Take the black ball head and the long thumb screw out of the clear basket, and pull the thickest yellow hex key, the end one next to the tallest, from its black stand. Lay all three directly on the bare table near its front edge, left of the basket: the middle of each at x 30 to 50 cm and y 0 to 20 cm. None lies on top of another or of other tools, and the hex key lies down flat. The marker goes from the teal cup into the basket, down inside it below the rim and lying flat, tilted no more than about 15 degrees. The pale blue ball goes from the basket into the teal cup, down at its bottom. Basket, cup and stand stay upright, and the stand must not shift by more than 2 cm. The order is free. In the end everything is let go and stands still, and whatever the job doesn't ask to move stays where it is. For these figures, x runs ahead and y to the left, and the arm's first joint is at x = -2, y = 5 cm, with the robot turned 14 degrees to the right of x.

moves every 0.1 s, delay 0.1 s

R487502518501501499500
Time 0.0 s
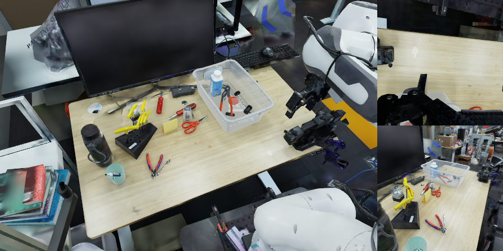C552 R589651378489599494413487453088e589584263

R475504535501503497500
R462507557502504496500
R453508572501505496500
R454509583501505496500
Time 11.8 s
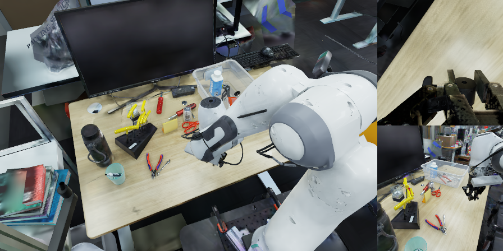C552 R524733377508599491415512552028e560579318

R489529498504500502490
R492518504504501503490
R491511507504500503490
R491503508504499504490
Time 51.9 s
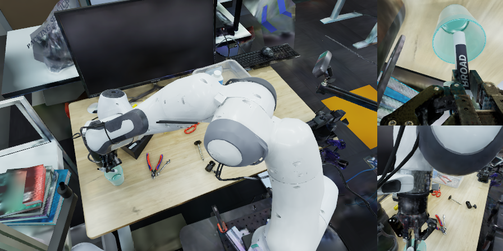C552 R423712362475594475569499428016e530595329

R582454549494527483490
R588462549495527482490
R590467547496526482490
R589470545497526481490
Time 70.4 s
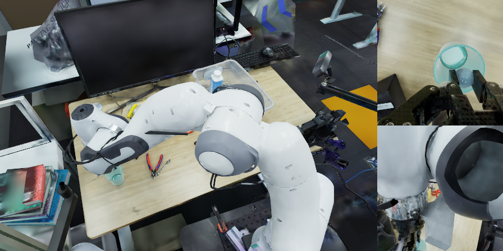C552 R424720364501600500420501440023e523599326

R500538502
R500530503
R499523503
R499518503
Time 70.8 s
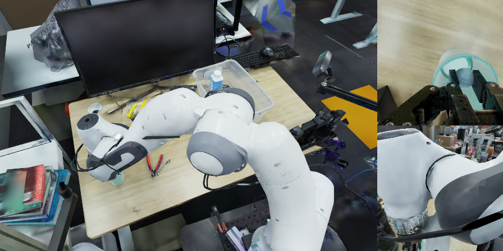C552 R424732364501600500420501440023e519604329

R498511503
R498507503
R498503503
R498501503
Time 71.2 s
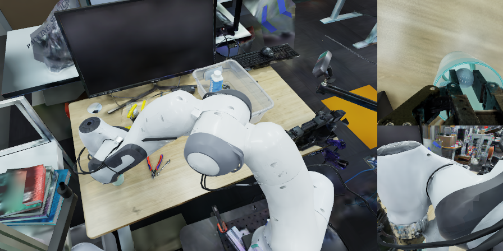C552 R424735364501600500420501440023e518606329

R498501503501500501514
R499501503501500501506
R499502503501500501506
R500502502
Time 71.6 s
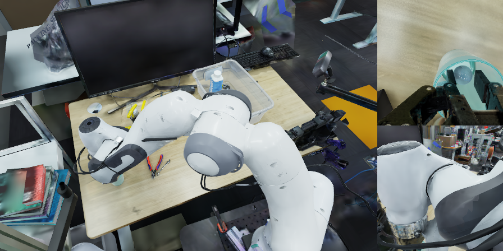C552 R424735364500600500420500440029e518606329

hold
hold
hold
hold
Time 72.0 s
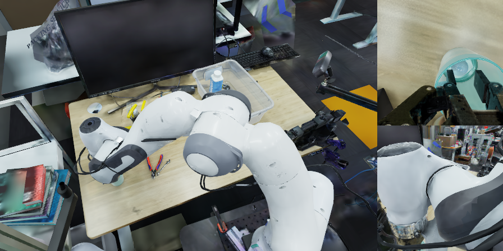C552 R423735365500600501420500440029e518605329

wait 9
R501487499
R501474499
R501461499
R503452498
R506448501503492499500
R508447503507484500500
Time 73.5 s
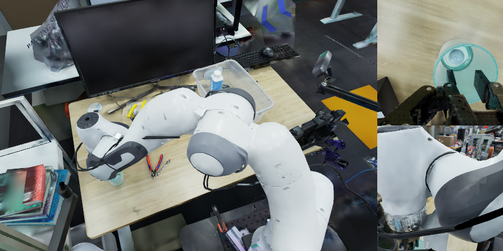C552 R422727366498600503420500440029e520602328

R511453513514471499500
R515460520519461498500
R516466529523456497500
R516471534525454496500
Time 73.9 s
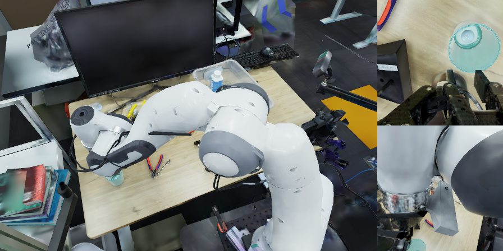C552 R423713373494598521445514418029e526595324

R517475539526455492500
R517477540527456490500
R516477542528457487500
R515478542529458485500
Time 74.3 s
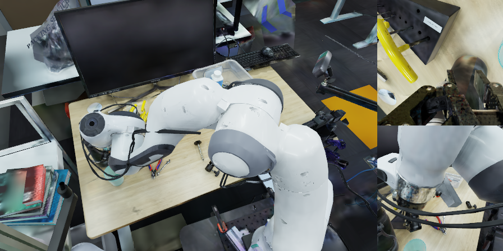C552 R426707385487590542483540410029e530592322

R514480538526464484500
R513481533523470484500
R509485521515481489500
R505488511508490493500
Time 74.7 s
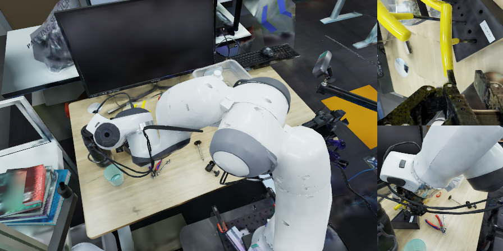C552 R429703397481578559521562425029e532591322

R503490504504495496500
R503491502502497498500
R503491503
R504491504
